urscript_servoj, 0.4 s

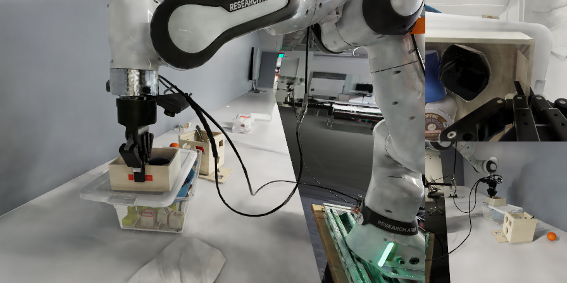R joints -2 23 28 -94 -9 113 15, 601 253 160, -5 3 -100, -24 97 4, 5. Camera 356 619 379, 23 -93 -30, -96 -26 8
servoj([-0.0346, 0.3962, 0.4890, -1.6458, -0.1517, 1.9770, 0.2583])
rq_move(240)

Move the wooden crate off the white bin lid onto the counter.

servoj([-0.0339, 0.3896, 0.4908, -1.6182, -0.1488, 1.9428, 0.2549])
rq_move(255)
